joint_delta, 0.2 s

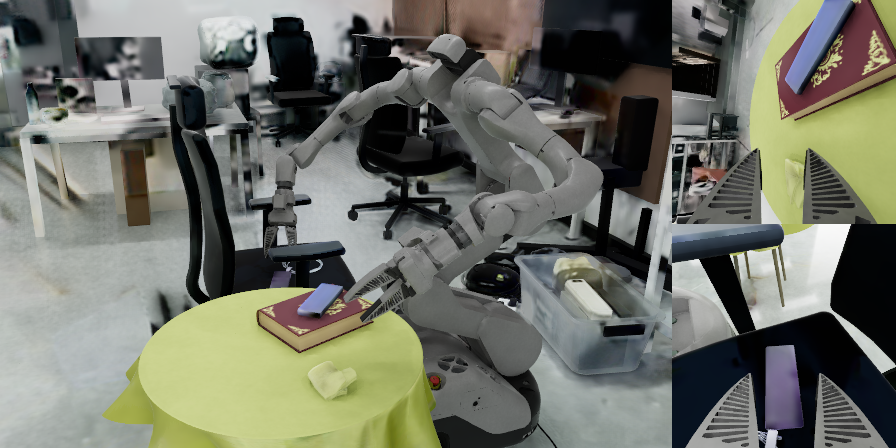R joints -16 -74 -76 -64 41 16 49, 437 -384 -149, 25 54 -81, 90 -43 -1, 82. L joints 89 54 -44 -97 17 -21 -40, 510 552 115, 82 -12 -56, -57 -8 -82, 58. Camera 970 1691 748, -32 -88 -34, -94 34 0

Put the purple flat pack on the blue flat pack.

R475512495525507521472502 L500500500500500500500501
